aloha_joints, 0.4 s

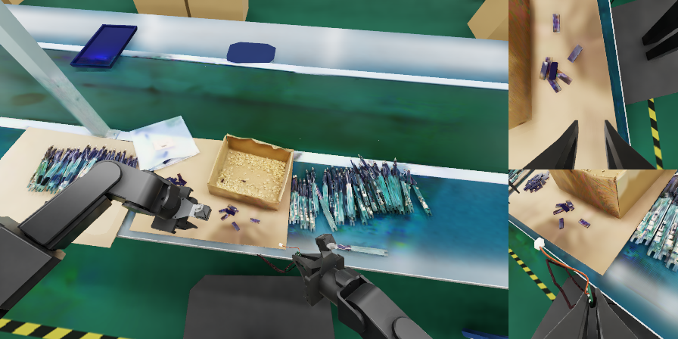R joints 27 25 32 -110 -23 -3 24, 298 -76 57, 55 54 -64, 48 -83 -29, 6. L joints 13 -38 -35 96 15 -72 -42, 381 173 70, -5 -40 -92, -97 25 -5, 26. Torso joints 27. Base. Camera 218 27 620, 49 0 -87, 2 -100 0
[0.234, -0.664, -0.608, 1.669, 0.254, -1.260, -0.735, 0.26, 0.469, 0.439, 0.556, -1.914, -0.404, -0.047, 0.420, 0.06, 0.027, 0.000, 0.000, 0.000]

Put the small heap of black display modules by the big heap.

[0.346, -0.600, -0.791, 1.691, 0.242, -1.325, -0.907, 0.27, 0.476, 0.442, 0.555, -1.911, -0.404, -0.041, 0.408, 0.00, 0.027, 0.000, 0.000, 0.000]
